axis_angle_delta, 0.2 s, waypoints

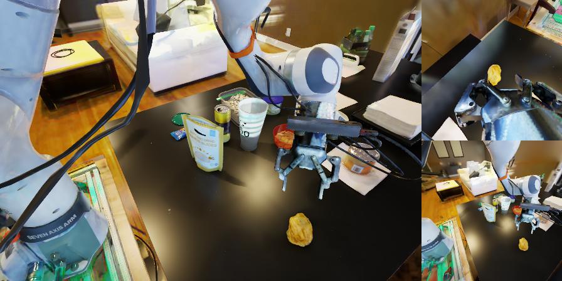R 501 -226 101, -46 -44 -77, -64 77 -6, 78. Camera 149 -399 559, 38 65 -65, 85 -52 -2

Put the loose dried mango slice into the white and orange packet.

position: 0.7 -1.3 -2.5; rotation: -0.35 0.74 0.58 6.9; gripper: 7.8
